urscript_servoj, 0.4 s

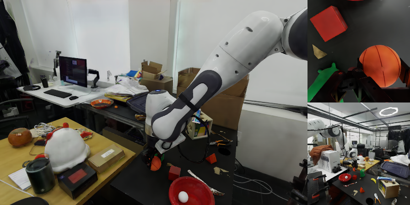R joints 22 61 -2 -85 4 146 16, 648 237 99, 0 1 -100, 0 100 1, 55. Camera 252 594 610, 70 -61 -37, -65 -76 2
servoj([0.3763, 1.0669, -0.0372, -1.4770, 0.0629, 2.5545, 0.2792])
rq_move(95)

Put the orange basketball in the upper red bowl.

servoj([0.4016, 0.8746, -0.0399, -1.7974, 0.0661, 2.6836, 0.2896])
rq_move(211)
